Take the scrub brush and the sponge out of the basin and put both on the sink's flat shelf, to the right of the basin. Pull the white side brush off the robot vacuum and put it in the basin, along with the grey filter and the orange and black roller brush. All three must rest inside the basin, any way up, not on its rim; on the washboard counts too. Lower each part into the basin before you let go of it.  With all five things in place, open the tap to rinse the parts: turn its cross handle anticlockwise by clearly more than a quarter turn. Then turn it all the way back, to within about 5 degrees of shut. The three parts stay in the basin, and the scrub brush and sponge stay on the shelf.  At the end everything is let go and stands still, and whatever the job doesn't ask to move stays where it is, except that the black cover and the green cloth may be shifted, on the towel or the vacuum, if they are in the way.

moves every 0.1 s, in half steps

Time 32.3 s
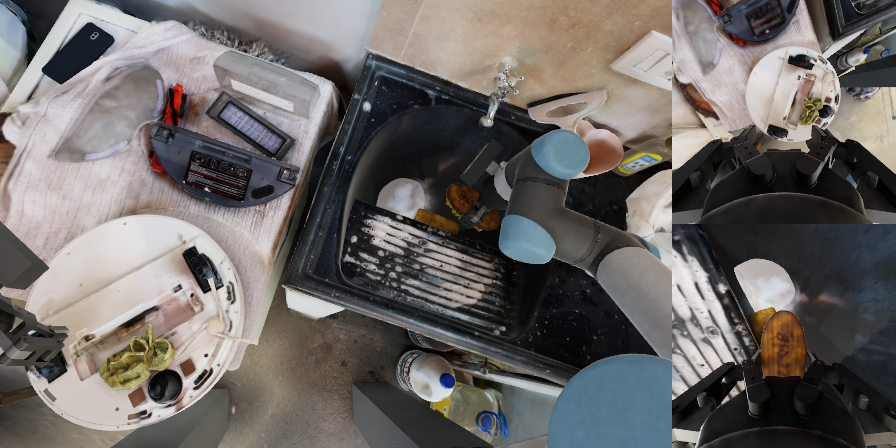C575 R599698302500600500568500574062 L427626250499600499575500433085

R542416388500550500490
R543418382500552500490
R548410370500556500490
R551402358500562500490
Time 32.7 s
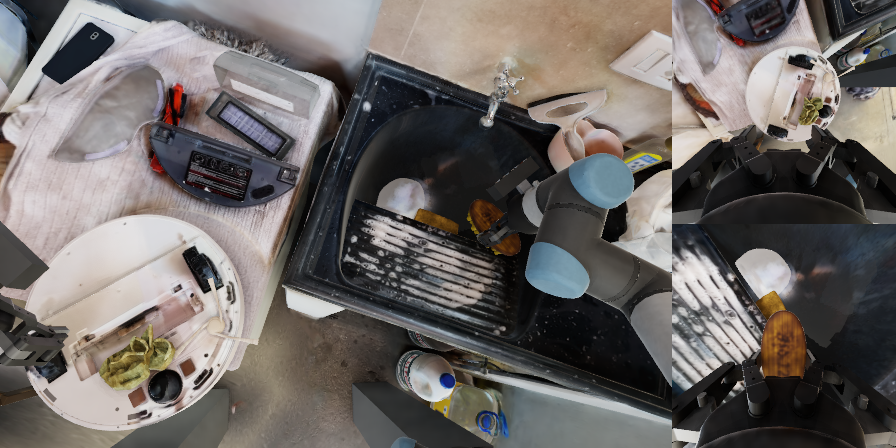C575 R604687288500600500582500558061 L427626250499600499575500433085

R540424389500548500490
R541422384500550500490
R543420382500550500490
R548412370500556500490
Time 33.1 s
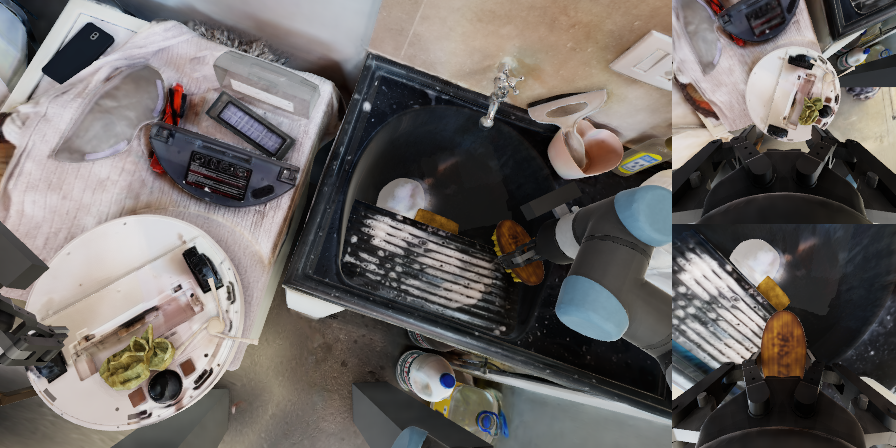C575 R609677274500600500592500539061 L427626250499600499575500433085

R551404358500560500490
R540426389500548500490
R541424384500550500490
R543422380500552500490
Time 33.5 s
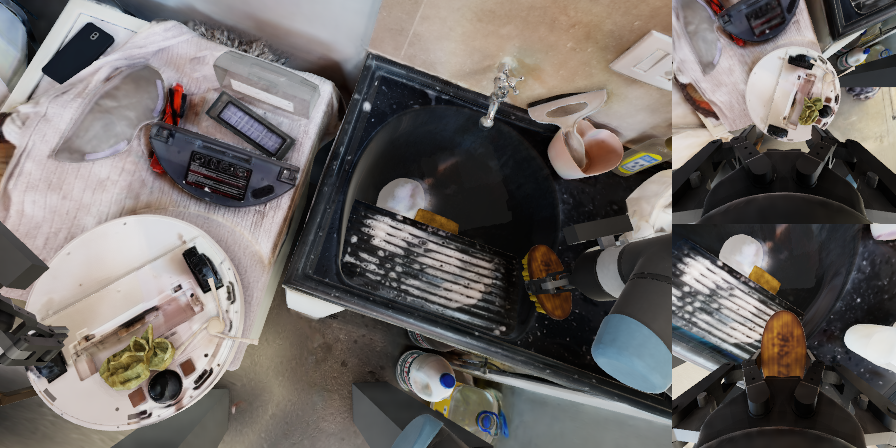C575 R615667260500600500598500517062 L427626250499600499575500433085

R548412370500556500490
R551404358500562500490
R538426389500548500490
R524448422500534500490
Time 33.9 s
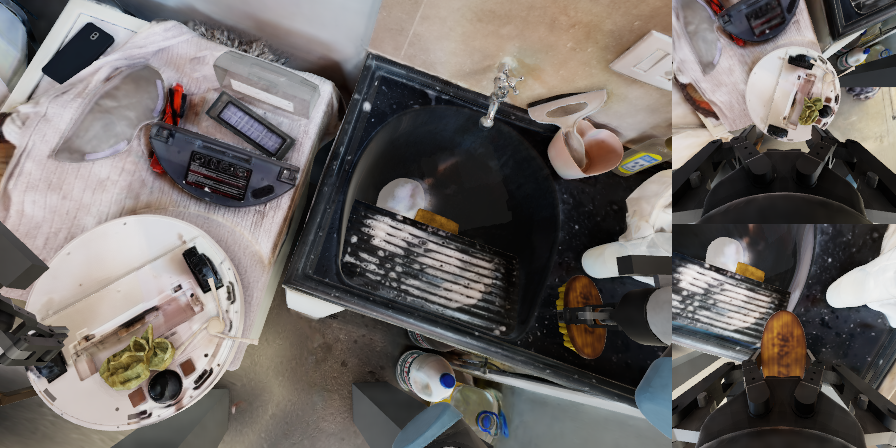C575 R621657245500600500600500495062 L427626250499600499575500433085

R513472455500520500490
R504486478500510500490
R501494488
R502498494
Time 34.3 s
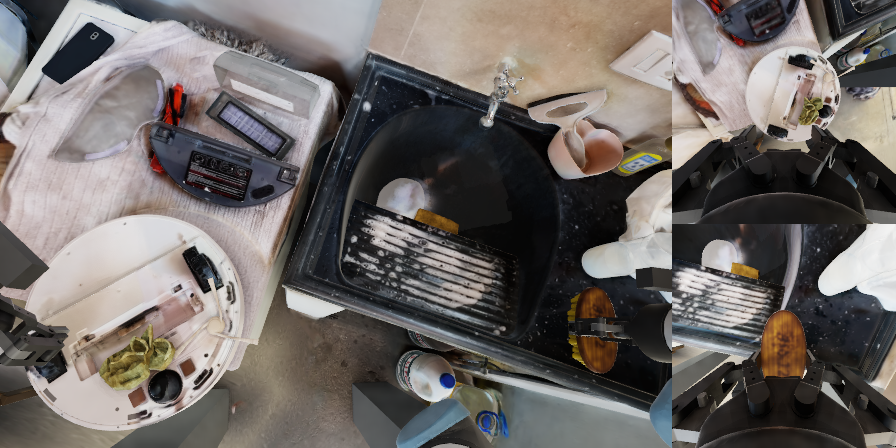C575 R622654241500600500599500488062 L427626250499600499575500433085

hold
hold
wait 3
R520512502
R573538504500504500490
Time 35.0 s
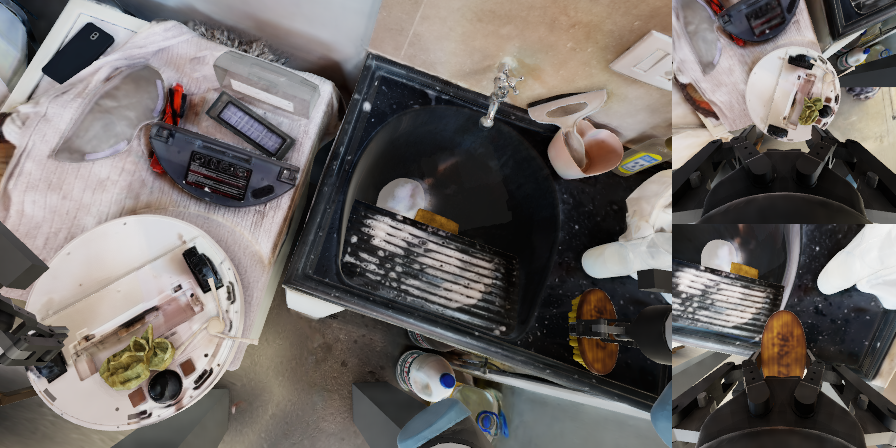C575 R623654240500600500599500488062 L427626250499600499575500433085

R644576499500510500490
R709620484500518500490
R683606482500516500490
R704628460500518500490
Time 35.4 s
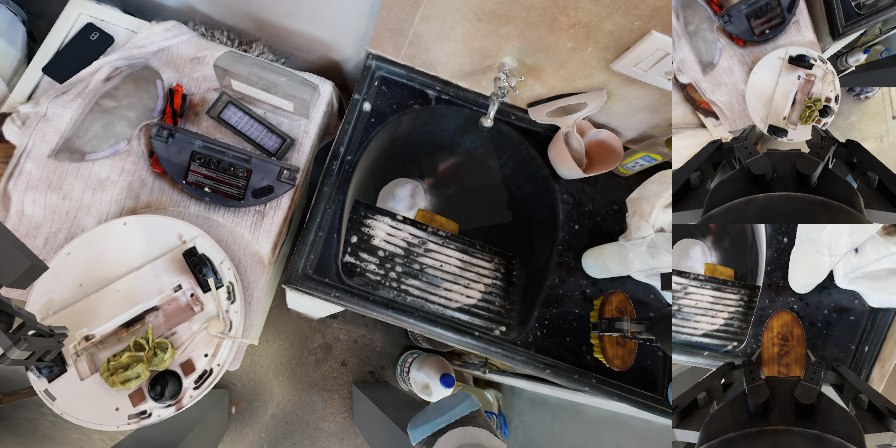C575 R642665240500600500598500483062 L427626250499600499575500433085

R692632445500518500490
R666620443500516500490
R621590455500512500490
R578556468500506500490
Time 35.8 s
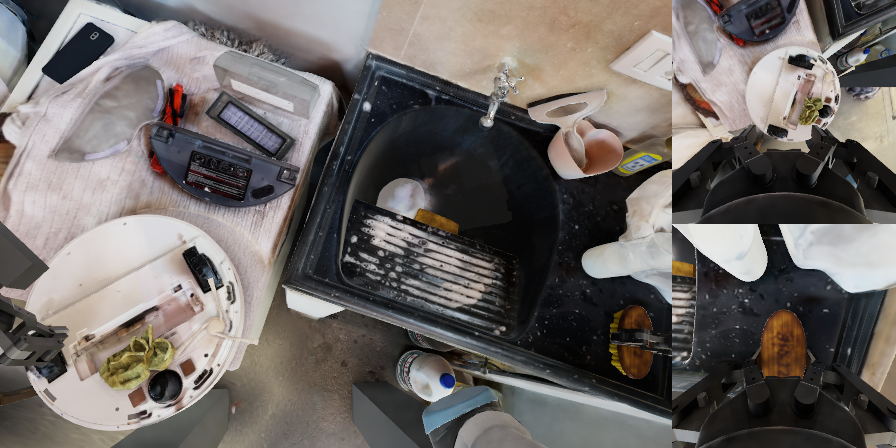C575 R661679234500600500597500476062 L427626250499600499575500433085

R543530483
R523512492
R514504497
R510500499
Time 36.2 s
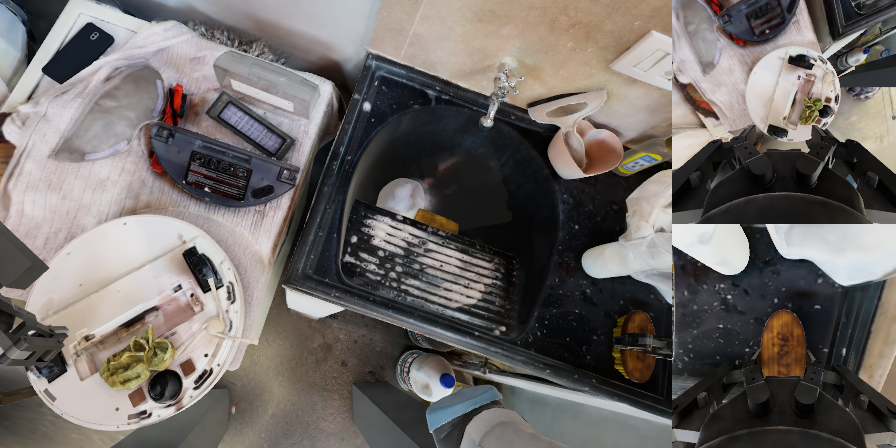C575 R665682232499600500597501476062 L427626250499600499575500433085

R508498501
R504498502
hold
hold
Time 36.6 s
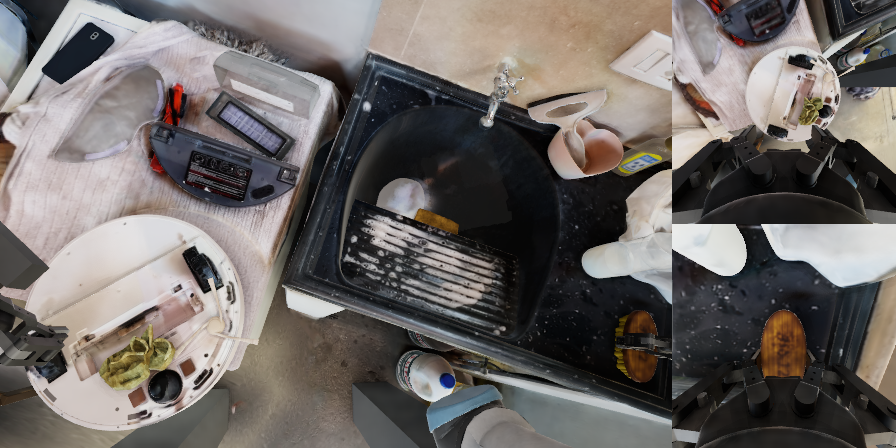C575 R666682232500600500597500476062 L427626250499600499575500433085

hold
hold
R498500500500500500523
R498500500500500500523
R488458503500502500523
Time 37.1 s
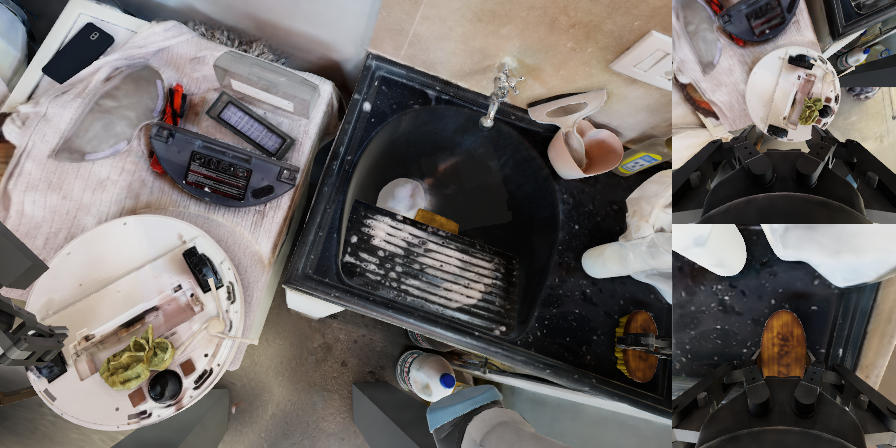C575 R666682232500600500597500475062 L427626250499600499575500433085

R479416508498502500523
R443394520496502500522
R412384533494502500507
R387386541494504500500
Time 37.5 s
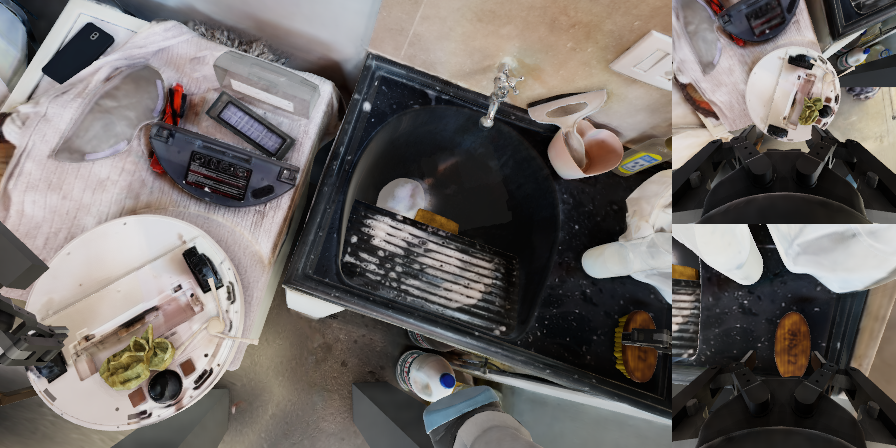C575 R660671234499600499597500475084 L427626250499600499575500433085

R369390548492504503500
R359392551492504503500
R391420539494504502500
R389420539494504500500
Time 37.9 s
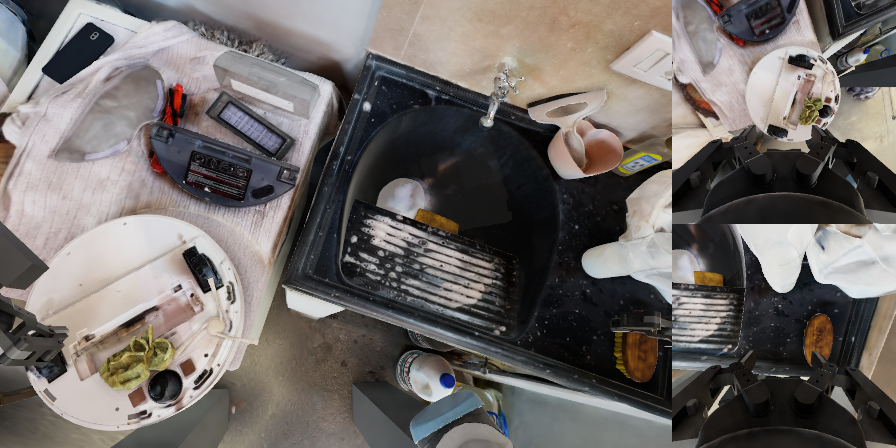C575 R645659240498600496596500473084 L427626250499600499575500433085

R387418539494504500500
R375410544494504500500
R398428536
R428448526
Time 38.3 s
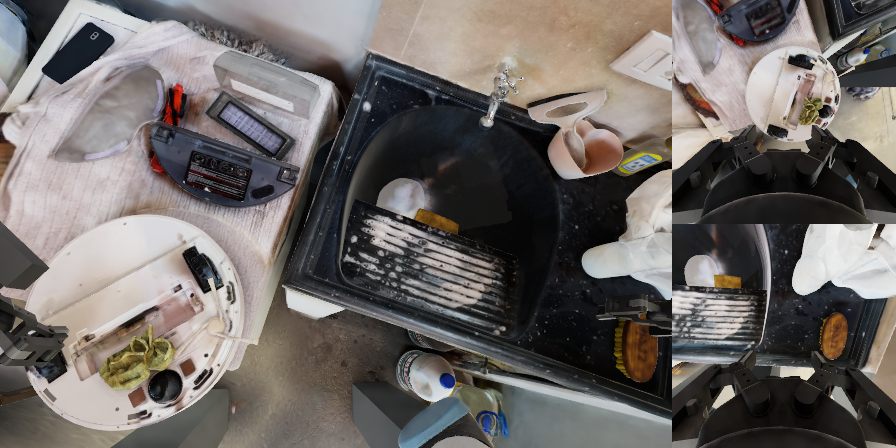C575 R632650245498600493596500471084 L427626250499600499575500433085

R457470513
R478484506
R490492503
R496496500
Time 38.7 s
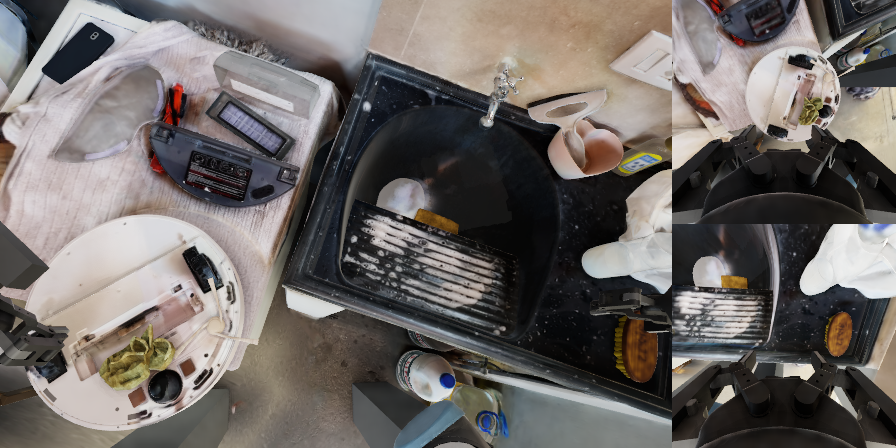C575 R628647246498600493596500471084 L427626250499600499575500433085

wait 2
R504502500
R504502500
R504502500
R504502500
R504502500
R502502500
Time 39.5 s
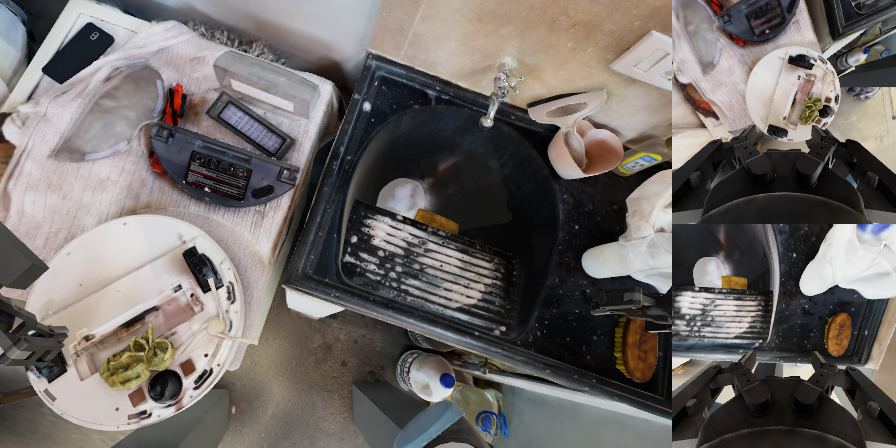C575 R628647246498600493596500471084 L427626250499600499575500433085

R500508506
R500522528
R499544560498500502500
R493576597
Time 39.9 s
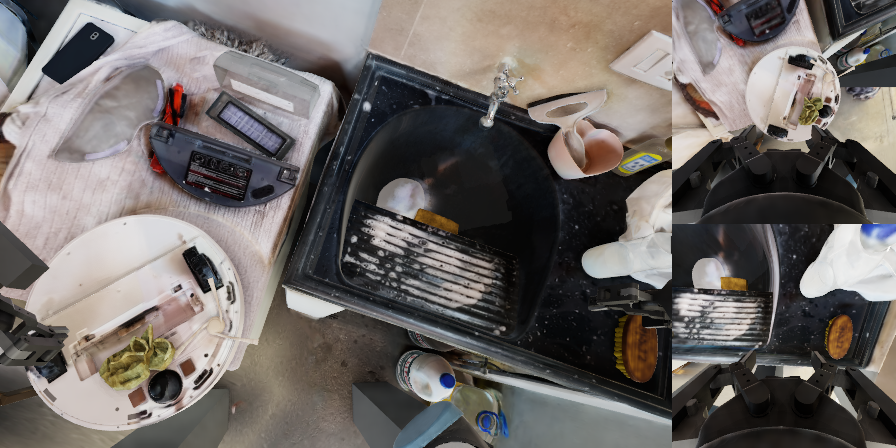C575 R629649249498600493596500471084 L427626250499600499575500433085

R482610636496502504500
R463646667496502504500
R436680689494504504500
R441648651
